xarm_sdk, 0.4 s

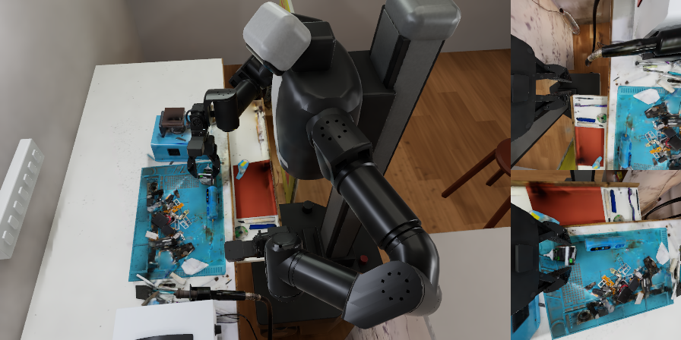R 327 -98 35, 4 25 -97, 99 -14 1, 56. L 127 276 85, -1 -21 -98, 0 -98 21, 22. Camera 221 716 1107, -6 -61 -79, -100 9 0
right.set_servo_cartesian([326.6, -98.4, 34.9, 179.6, -14.7, 82.3])
right.set_gripper_position(518)
left.set_servo_cartesian([127.2, 276.5, 84.8, 168.1, 0.4, 0.2])
left.set_gripper_position(198)

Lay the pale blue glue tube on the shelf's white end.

right.set_servo_cartesian([324.6, -99.1, 69.2, 179.9, -14.9, 82.0])
right.set_gripper_position(532)
left.set_servo_cartesian([127.0, 276.5, 84.8, 168.2, 0.5, 0.2])
left.set_gripper_position(194)
